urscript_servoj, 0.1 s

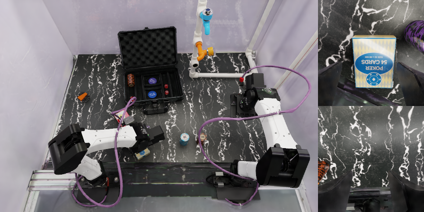R joints -5 73 62 -60 0 0, 242 -324 140, 33 -3 -94, -9 -100 0, 57. L joints -63 84 47 -58 -30 -96, 143 139 40, 41 28 -86, 52 -85 -3, 88. Camera -177 18 954, 51 2 -86, 0 -100 -2
servoj([-0.0897, 1.2689, 1.0788, -1.0418, -0.0083, 0.0010]) # right
rq_move(95) # right
servoj([-1.1076, 1.4737, 0.8278, -1.0065, -0.5284, -1.6674]) # left
rq_move(9) # left

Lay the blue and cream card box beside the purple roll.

rq_move(92) # right
servoj([-1.1109, 1.5033, 0.8001, -0.9288, -0.5247, -1.6705]) # left
rq_move(8) # left
